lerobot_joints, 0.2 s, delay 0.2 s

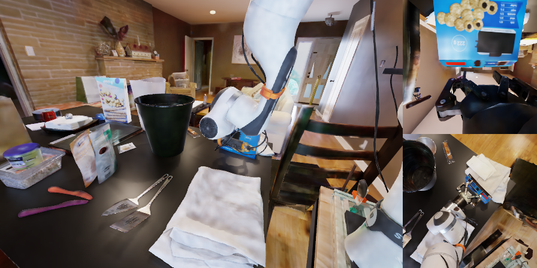R joints 23 28 -31 -131 -88 116 156, 498 -301 183, 7 -98 -18, 100 7 0, 80. Camera 218 419 430, 53 -74 -41, -80 -60 4
{"j1.pos": 23.3, "j2.pos": 28.4, "j3.pos": -31.3, "j4.pos": -130.5, "j5.pos": -88.5, "j6.pos": 116.0, "j7.pos": 155.7, "grip.pos": 90}

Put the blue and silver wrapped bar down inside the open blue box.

{"j1.pos": 30.2, "j2.pos": 12.7, "j3.pos": -30.7, "j4.pos": -135.9, "j5.pos": -84.5, "j6.pos": 105.8, "j7.pos": 145.7, "grip.pos": 90}
